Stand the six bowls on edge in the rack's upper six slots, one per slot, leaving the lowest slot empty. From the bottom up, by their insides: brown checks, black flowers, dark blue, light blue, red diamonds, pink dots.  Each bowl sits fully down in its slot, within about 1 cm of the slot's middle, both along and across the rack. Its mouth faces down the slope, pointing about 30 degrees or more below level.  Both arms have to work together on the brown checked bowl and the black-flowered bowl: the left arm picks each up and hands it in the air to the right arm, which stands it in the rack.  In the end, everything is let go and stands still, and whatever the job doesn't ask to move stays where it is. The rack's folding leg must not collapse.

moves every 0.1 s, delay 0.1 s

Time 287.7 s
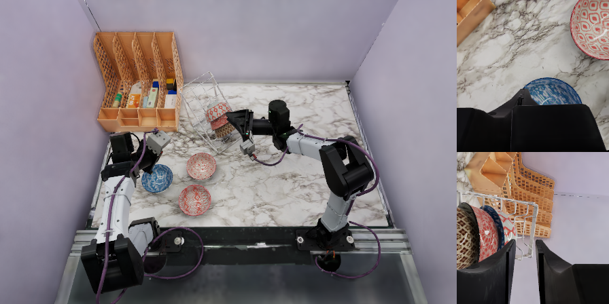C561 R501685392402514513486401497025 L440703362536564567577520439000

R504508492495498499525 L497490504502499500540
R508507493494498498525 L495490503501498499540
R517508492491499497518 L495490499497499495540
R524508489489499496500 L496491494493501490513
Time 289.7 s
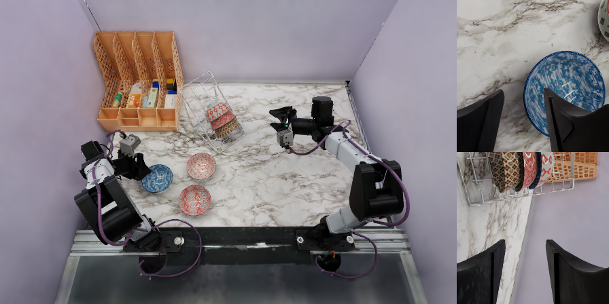C561 R541687393410532531481409537049 L424720360548564560586478455050

R507496497491500503500 L502508499
R507495497492500503500 L502508499
R504496496492499504500 L502506499
R501497495493499504500 L502503500
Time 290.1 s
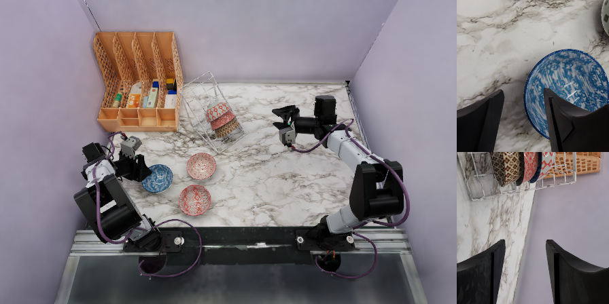C561 R544687394411533532482410541049 L424722360548564560586477455050

R499496495494498504500
R498496495494498504500
R498496495495498504500 L502501499
R498496495495498504500 L502501499
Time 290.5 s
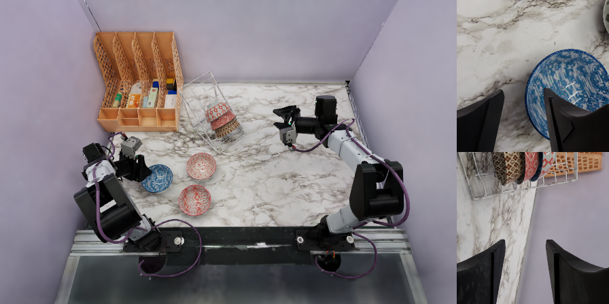C561 R545687394411533532482411542049 L424722360548564560586478454050

R499496496495498503500 L502501499
R499496497497498502500
R500498498
R500502498
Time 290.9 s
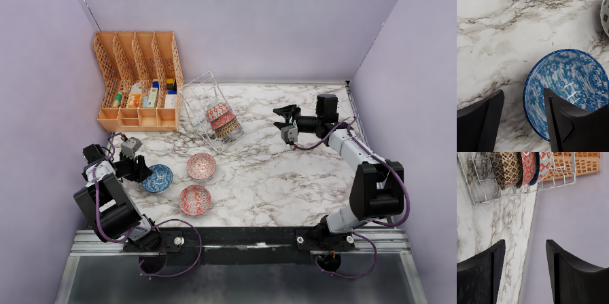C561 R544685393410531530484412544049 L424722360549563560586477454050

R500504499
R500503500
R500502501
R500502500
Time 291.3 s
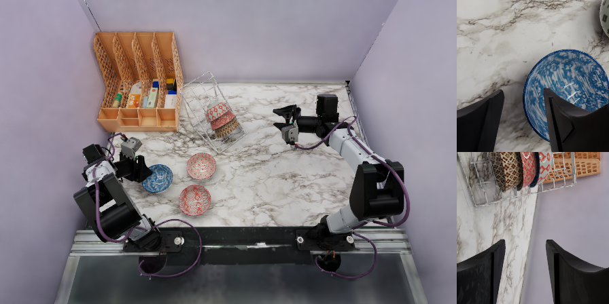C561 R544685392410531529484412545049 L425722360550562560585477453050

R500502500
R500502500
R500502500
R500502501
R500502500
R500502500
R500502500
R500502500
R500502500
R500502501
R500502500
R500502501 L500502499499500500500
R500502500 L501503498
R501502500 L501506496498500499500
R501502501 L502507495497500499500
R501502501 L501506496
L501504497
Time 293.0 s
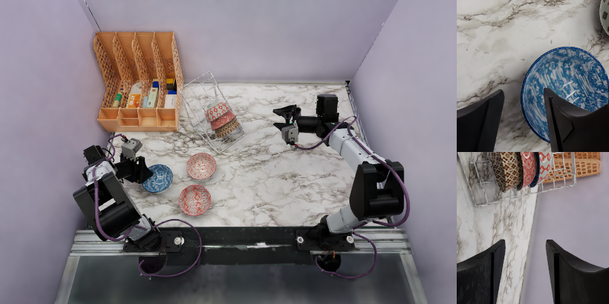C561 R544685392410531529484412545049 L425724359550563559585475454050

L501504497
L500503498
L500502499
hold
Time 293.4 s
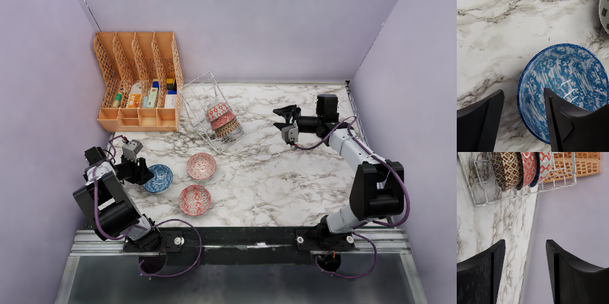C561 R544685392410531529484412545049 L426725358551563559585474454050

hold
L498500500500500501460
L498500500500500501460
L498500500500500501461
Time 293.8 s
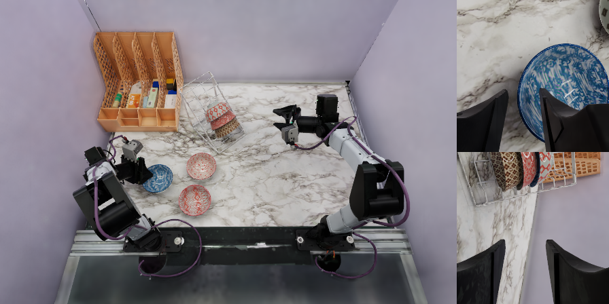C561 R544685392410532529484412545049 L426725358551563559585474454026

L499500500500500501489
L499500500499500501495
hold
hold
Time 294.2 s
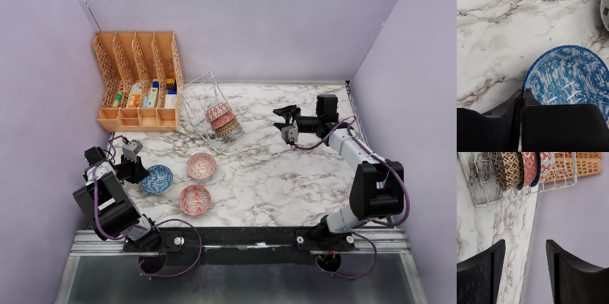C561 R544686392410532529484412545049 L425725358551563559585475454005

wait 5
L500497500
L500494500
L501485499499500499496
L502475499
L503466502
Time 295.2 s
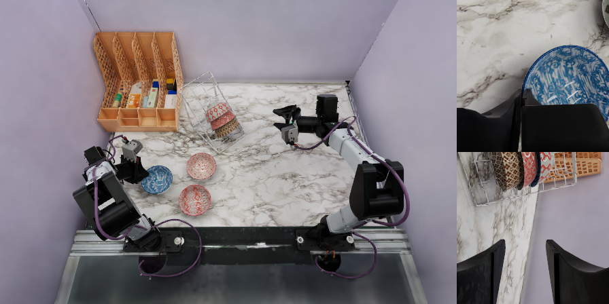C561 R544686392410532529484412545049 L425725357550565557586474455005

L504459506504501501496
L505458513508502506496
L506459518510503511496
L511461522513505515496
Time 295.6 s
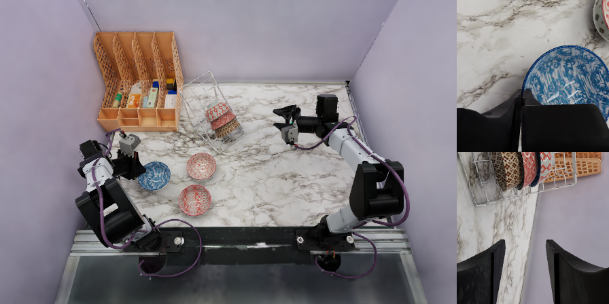C561 R544686392410532529484412545049 L425716358547567558586479454005

L512461526515505518496
L514460528517506520496
L514458531519506521496
L513454534521505522496
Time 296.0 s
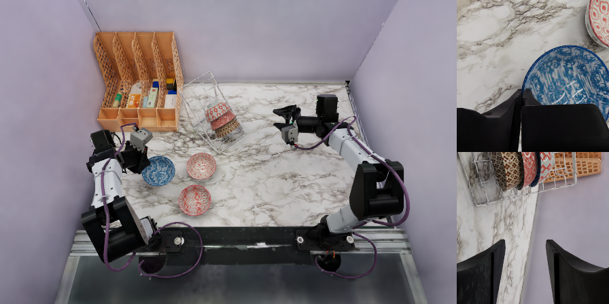C561 R544686392410532529484412545049 L431709362541570559583497445005

L513451535523505522496
L513448537525505522496
L513445538527505522496
L514442538528505522496
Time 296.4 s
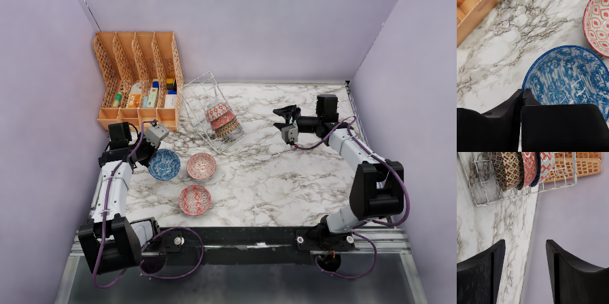C561 R544686392410532529484412545049 L438702367534570563575521437005

L515439539529505521496
L516436540531505521496
L517434541532505521496
L518433541532505520496
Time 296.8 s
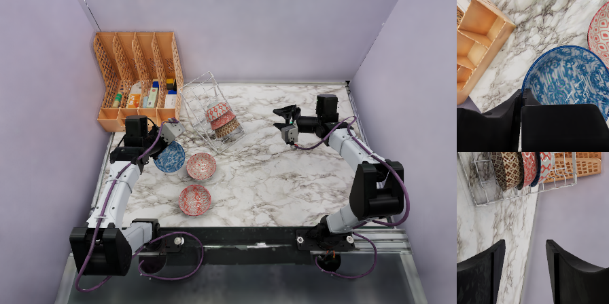C561 R544686392410532529484412545049 L445694373527567570562543435005

L520432541533505520496
L521429541534504518496
L523429540535504518496
L525427538535503517496
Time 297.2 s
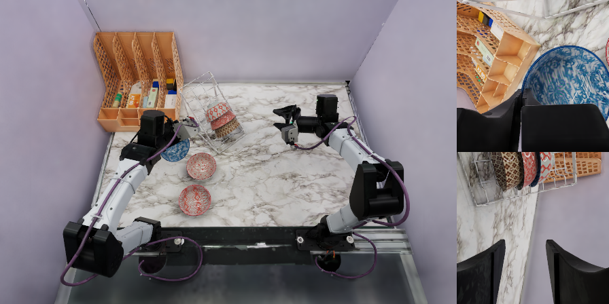C561 R544686392410532529484412545049 L453685379523558578545565438005

L516434532531501511496
L517431531532501510496
L519428530533501509496
L515434526529500507496
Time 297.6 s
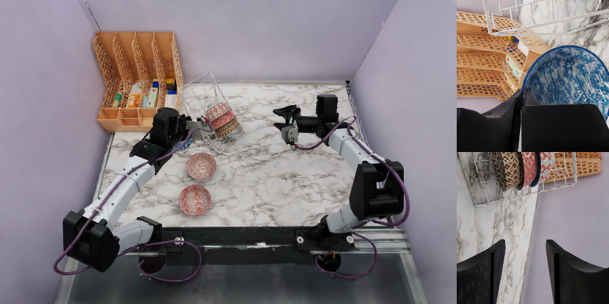C561 R544686392410532529484412545049 L460678385520549585530579447005

L522430526531501507496
L522427526533501507496
L517433523530499504496
L521430522532500504496
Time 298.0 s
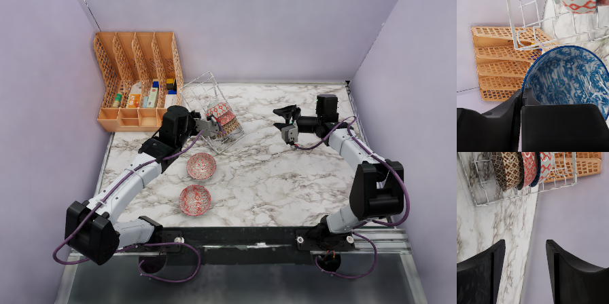C561 R544686392410532529484412545049 L466671390519539590517589458005

L522426521534500504496
L517430518531499502496
L521428518533499502496
L523427517535498503496
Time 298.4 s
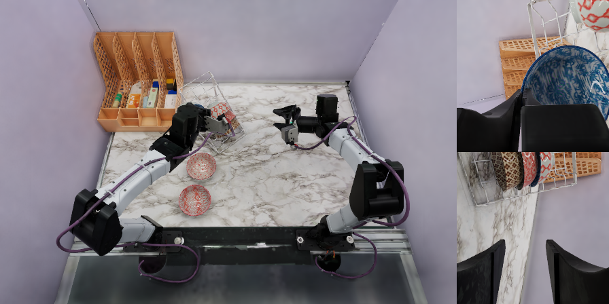C561 R544686392410532529484412545049 L474666394520528594506595470005

L528424518538498504496
L521430512533498501496
L520432510534497500496
L519431509535496500496
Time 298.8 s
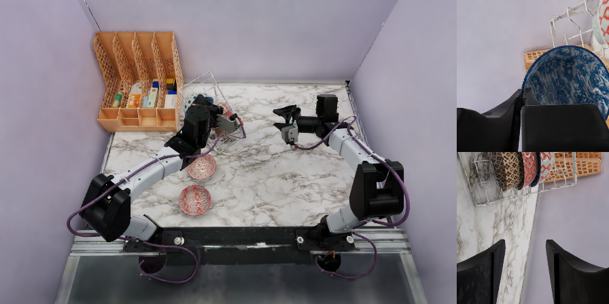C561 R544686392410532529484412545049 L483662399521514597494599486005

L526440511536496501496
L531452511535496502496
L528464510531496501496
L521469508527496499496
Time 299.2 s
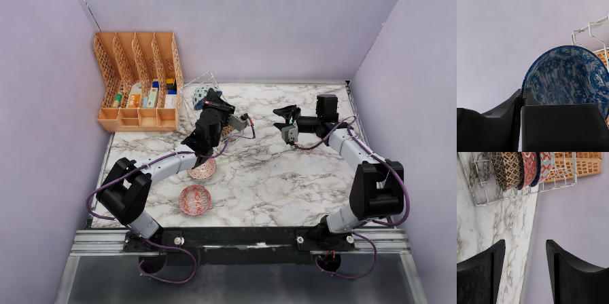C561 R544686392410532529484412545049 L493661405520500598483598504005

L514467505525496497496
L505457499522497493496
L501457498520498492496
L499462498518498492496
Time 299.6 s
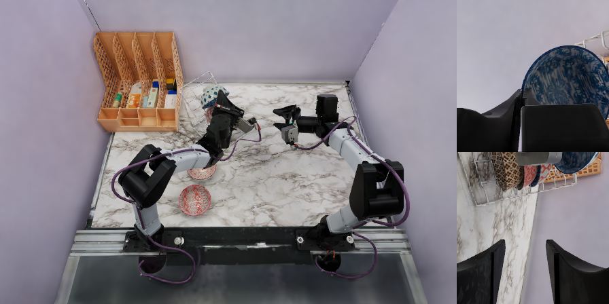C561 R544686392410532529484412545049 L499667408519494598475596511005

L499467500516498492496
L500474501514498493496
L499474500513499493496
L499474499512500493496
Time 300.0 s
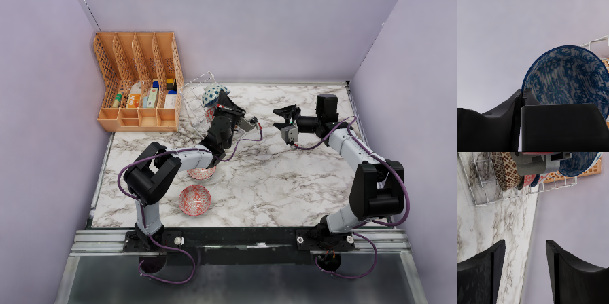C561 R544686392410532529484412545049 L500667409518489598474595516005

L498477500510500493496
L497480501509500494496
L496483502508500494496
L496486503508500495496
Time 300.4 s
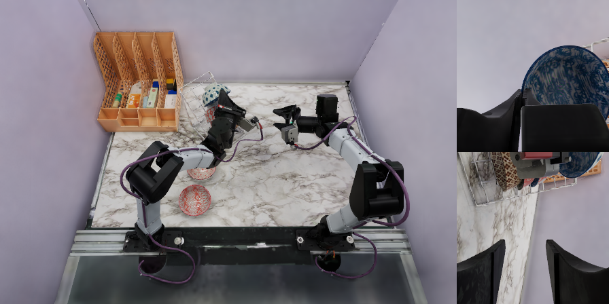C561 R544686392410532529484412545049 L500667409518486597475595518005

L495487502507500495496
L495486502507500495496
L495487502506500495496
L495487502506500495496
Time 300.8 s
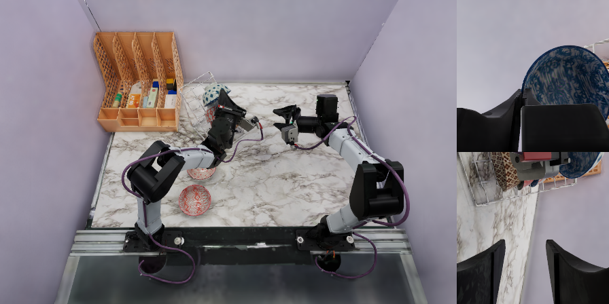C561 R544686392410532529484412545049 L500667409518485597475595519005

L495487502506500495496
L495487502506500495496
L496487502505500496496
L497486500505501496496
L500482497506501495496
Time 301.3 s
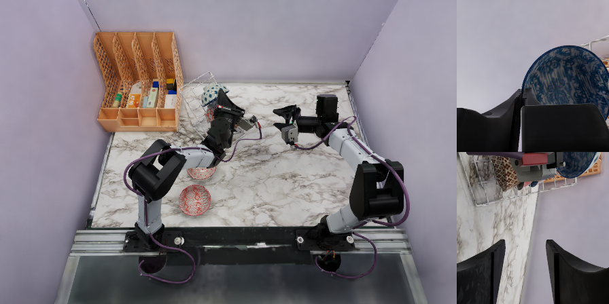C561 R544686392410532529484412545049 L499669411516485598475595519005

L502480496506502495496
L501482496505501496496
L501486497504501497496
L501490497
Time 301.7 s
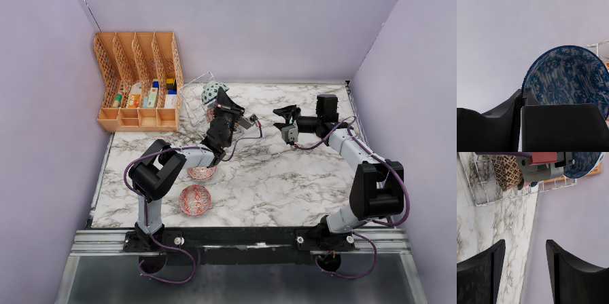C561 R544686392410532529484412545049 L499666411517481597478595522005

L501494498
L501495498
L501496498
L501497498
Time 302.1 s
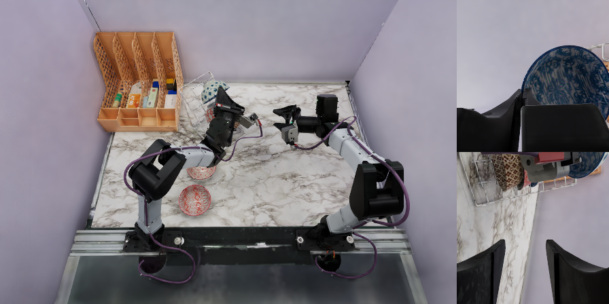C561 R544686392410532529484412545049 L499665411516480597479595524005

L500497499
L500497499
L499497499
L500497499
L499497499
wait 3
L500503501
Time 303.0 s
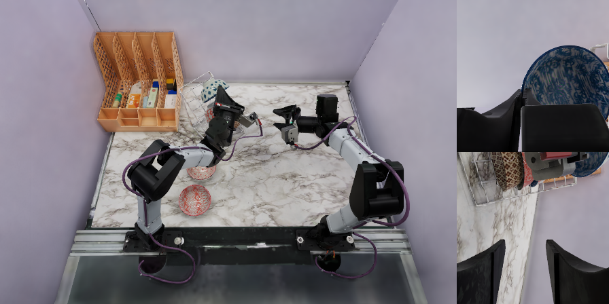C561 R544686392410532529484412545049 L498663410516479596480595524005

L500503501
L500506502
L500508503
L498511505499500499496
L497515507500500498496
L494522511
L492528515500498498496
L490537518
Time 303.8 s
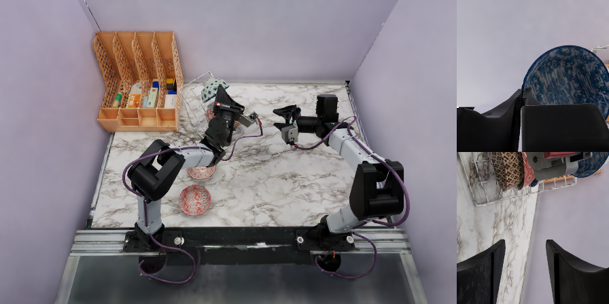C561 R544686392410532529484412545049 L498663411517477596481595526005

L491542518498497500496
L493540513
L494535509498499500496
L495531505
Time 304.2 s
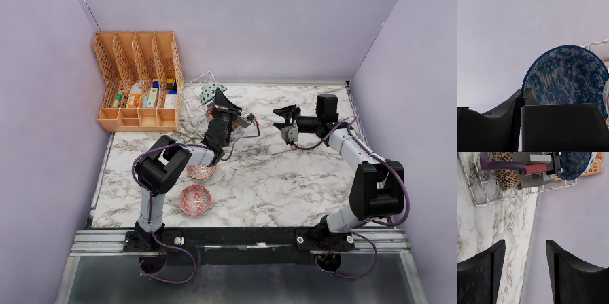C561 R544686392410532529484412545049 L496671414515479597480595524005

L495532503498499501496
L496534501
L497537501496499502496
R502506498493501499500 L498537500496499503496
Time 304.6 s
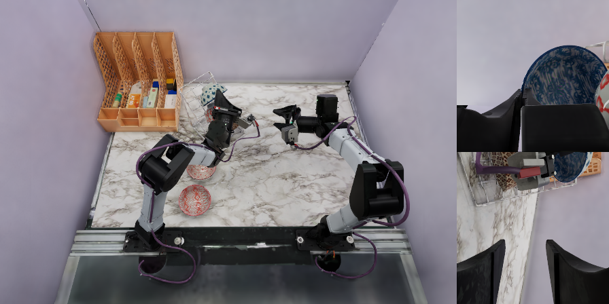C561 R544686392410532529484412545049 L497673415515477596482595525005

R505512497487502498500 L498536499495499503496
R509505497479505496500 L498534499496499503496
R511494498474507495500 L498532499495499503496
R511474496473509494500 L497532500495499503496
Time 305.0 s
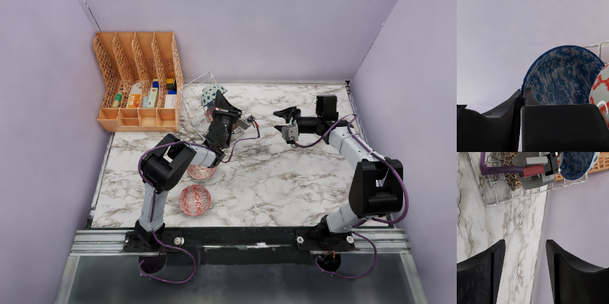C561 R545688392411536527483417554049 L497674415515477596482595526005

R510465490470510494500 L497532500495499503496
R508477486473509496500 L497532500495499503496
R505481479473509496500 L498535500492499503514
R502483473474510497500 L499536502489498503514
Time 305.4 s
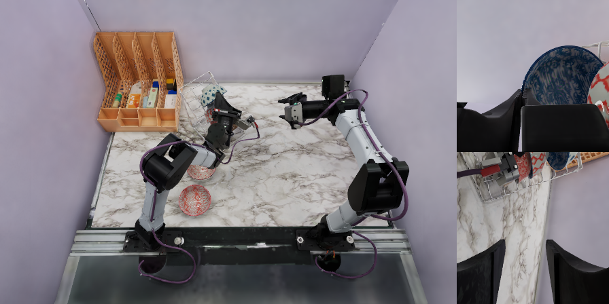C561 R548674394414543528485427566049 L496675414515475596483595527005

R501475472476510497500 L499532503488498502513
R497465470478511497500 L499516502488498497509
R494463465479512497500 L497509501487497492508
R495471467481511498500 L496505500488497492506
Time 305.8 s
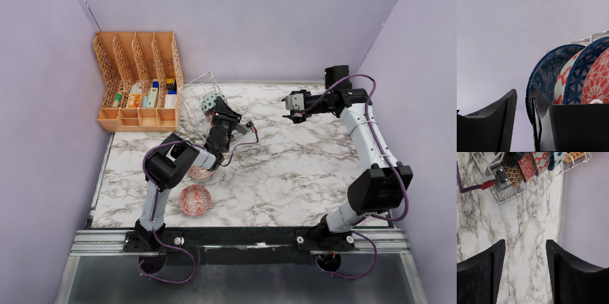C561 R548667390418550527489440579049 L496683415515483597482596519022

R494473463481513498500 L498516497486497492500
R493473461482514499500 L499528494485496493500
R488471458482516499500 L503529489484496493500
R485471455483517500500 L505530484483496494500
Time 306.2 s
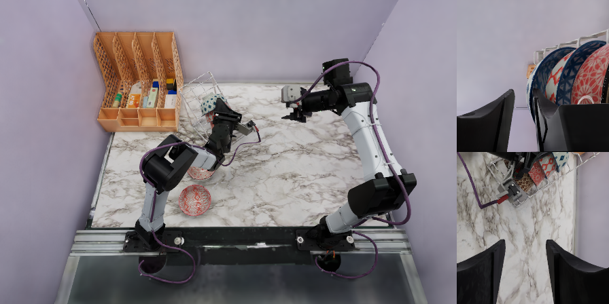C561 R545660382421556527496453588049 L497685414513490599490599512025

R484478457483519501500 L509521482481497495500
R482486459483520502500 L511513481481497495500
R480492463483521502500 L512500478482497495500
R478498465484521503500 L512487476484498495500
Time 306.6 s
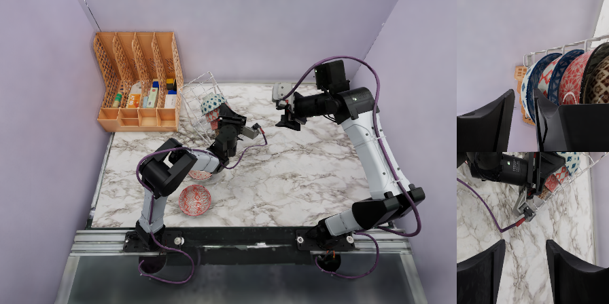C561 R538654370425559528508465593049 L502688409514499599498600501025

R476503469485521504500 L503472481486499491500
R474505473487521505500 L493458487488499487500
R475505478489520506500 L479453493488499483525
R475504482491519506500 L471456496488499481525
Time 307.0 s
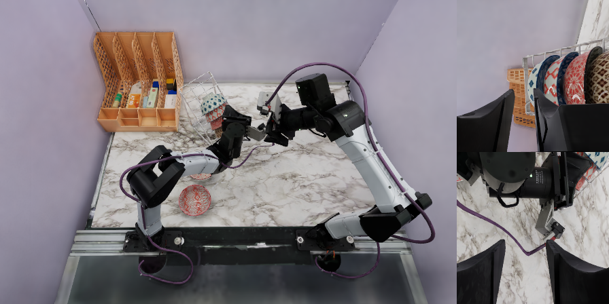C561 R530658358428563528520480596049 L505681403516509598506599490028

R480501489494517506500 L470469498488499484519
R479502491495516506500 L467475496487499483500
R477504490496515507500 L469477493486500482500
R480503491497513507500 L472480492488500484500
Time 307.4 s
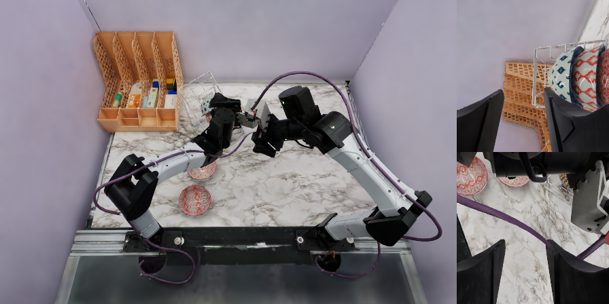C561 R523662352430565530531490595049 L497669402518513598523596483050

R477506491496513508500 L469475487488499480500
R474508493496514508500 L467476482488499477500
R469514492495515508500 L464487475485499476500
R467518491494514508500 L461495470483498475500
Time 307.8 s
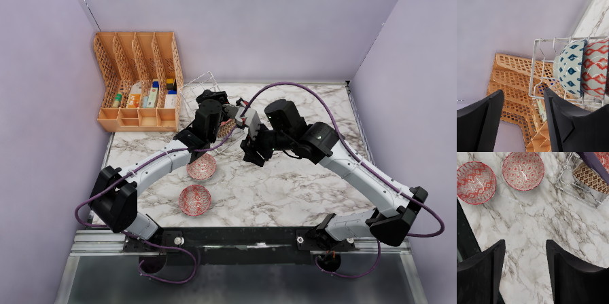C561 R516669347432566531539497592049 L489662399521518596541588475050

R466520494494515508500 L464503465482498474500
R465522497494515508500 L468513463481499474500
R464525497495515508500 L471525460479499475500
R464525497496514509500 L473531459478500476500
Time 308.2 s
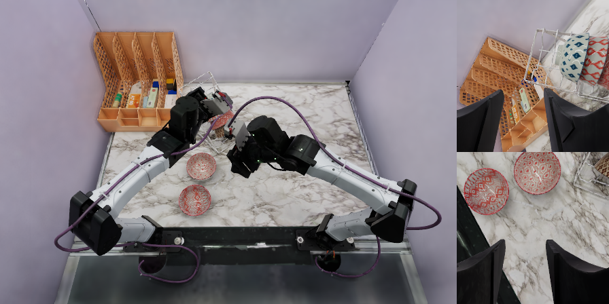C561 R507679342433567531547506588049 L478656391525520595562571468050

R464525499496514510500 L475532459478501476500
R464523500497514510500 L477530458479502476500
R463523502497514510500 L475527461480501476500
R463524501497513510500 L473525464481501476500
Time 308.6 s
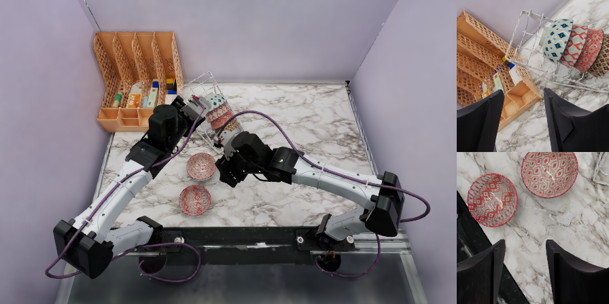C561 R499691340434568532554513583049 L469660381531526591577550460050

R464524502497513510500 L471520472483499478500
R465523503497513511500 L471518477484499479500
R468521503498512510500 L481514484487500484500
R471518503498510509500 L489514488489502488500
